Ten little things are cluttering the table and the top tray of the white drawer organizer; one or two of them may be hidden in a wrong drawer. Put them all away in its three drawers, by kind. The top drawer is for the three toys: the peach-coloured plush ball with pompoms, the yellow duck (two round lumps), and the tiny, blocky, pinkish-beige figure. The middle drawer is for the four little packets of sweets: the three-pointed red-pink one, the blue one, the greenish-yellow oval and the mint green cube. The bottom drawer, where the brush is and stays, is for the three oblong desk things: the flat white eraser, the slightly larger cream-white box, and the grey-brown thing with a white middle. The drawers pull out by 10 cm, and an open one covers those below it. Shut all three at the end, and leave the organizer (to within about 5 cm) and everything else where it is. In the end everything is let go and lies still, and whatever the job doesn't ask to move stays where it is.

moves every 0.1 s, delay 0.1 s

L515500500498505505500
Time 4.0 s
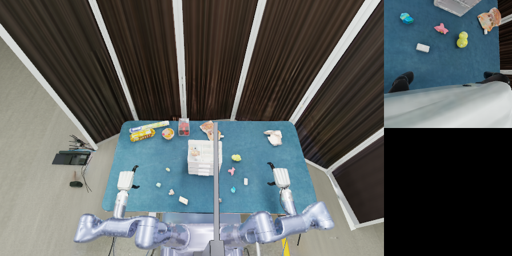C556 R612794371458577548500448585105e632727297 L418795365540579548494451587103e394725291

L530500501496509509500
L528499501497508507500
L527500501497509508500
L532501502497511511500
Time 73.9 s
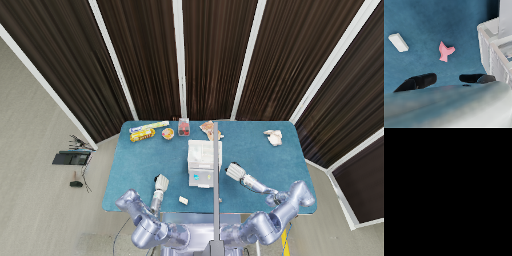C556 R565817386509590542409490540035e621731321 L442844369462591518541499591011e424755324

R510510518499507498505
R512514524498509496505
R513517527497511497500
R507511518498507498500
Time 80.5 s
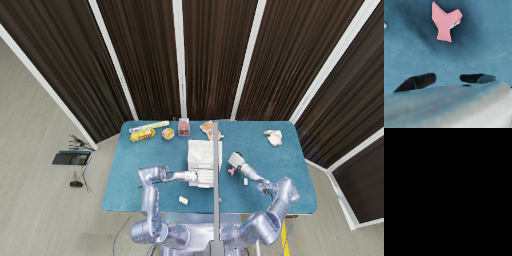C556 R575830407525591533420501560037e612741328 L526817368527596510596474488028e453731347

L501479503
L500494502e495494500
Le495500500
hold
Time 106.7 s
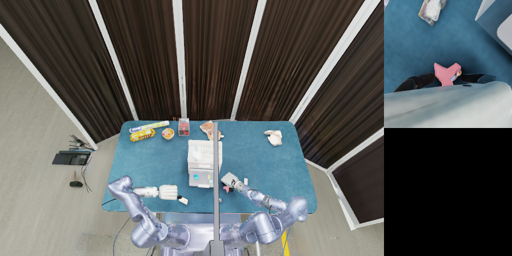C556 R556844366493597476436514576037e620750308 L472820346527596510596474487046e420734334

hold
hold
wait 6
R500500500500500500495
R500500500500500500495
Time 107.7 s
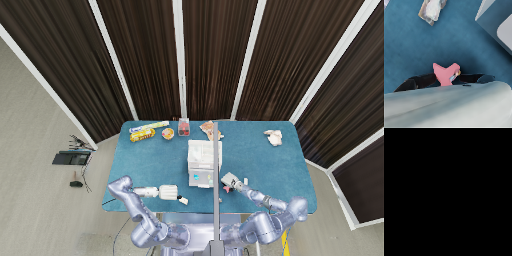C556 R556844366493597476436514576033e620750308 L472820346527596510596474487046e420734334

hold
hold
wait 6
R500500500500500500495
R500500500500500500495
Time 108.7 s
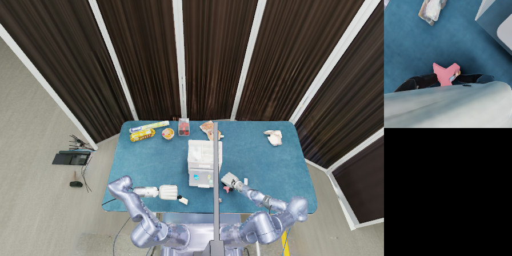C556 R556844366493597476436514576029e620750308 L472820346527596510596474487046e420734334

hold
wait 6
R500499500500500500495
R500497500500500500495
R500495500500500500495
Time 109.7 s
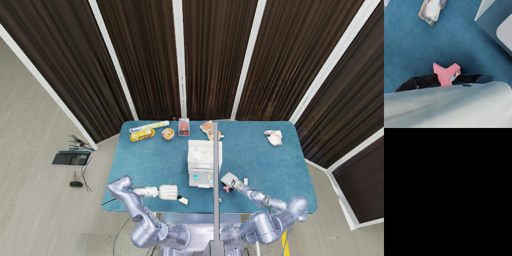C556 R556843366492597476436513576028e621749309 L472820346527596510596474487046e420734334

R501494499500500500507
R501493499
R501491500
R501494500
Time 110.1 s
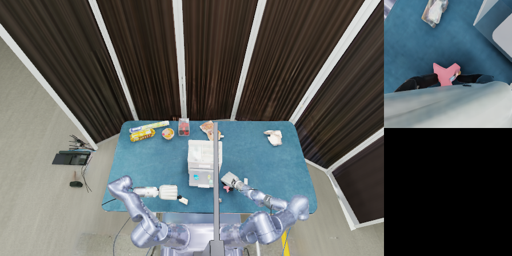C556 R556841366492597476436513576028e621747309 L472820346527596510596474487046e420734334

R501499500
hold
hold
R503481499
R506461499
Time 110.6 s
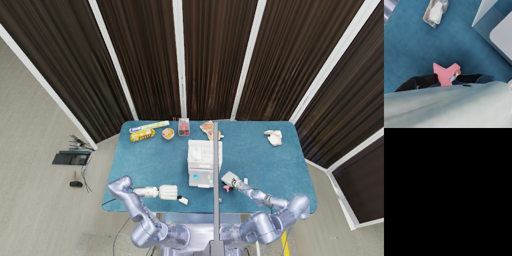C556 R556838365492597476436513576028e622744310 L472820346527596510596474487046e420734334

R509452503504496497500
R510452503507491495500
R503453502509488495500
R497453504511487494500
